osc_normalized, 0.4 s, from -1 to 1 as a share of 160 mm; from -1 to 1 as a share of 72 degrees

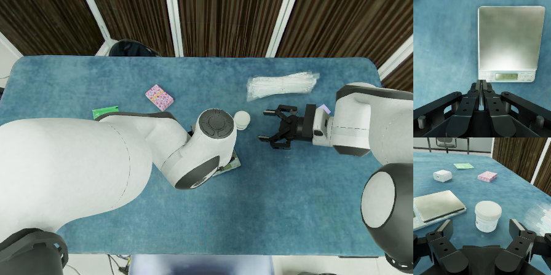R 588 -142 68, 18 91 -37, 98 -16 10, 80. L 424 6 60, 0 0 -100, 46 -89 0, 1. Camera 198 3 850, 39 4 -92, 11 -99 0

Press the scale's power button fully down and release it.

[0.023, 0.050, -0.119, 0.002, 0.001, -0.001, -0.88, 0.000, 0.001, -0.062, 0.000, 0.000, 0.000, 0.99]
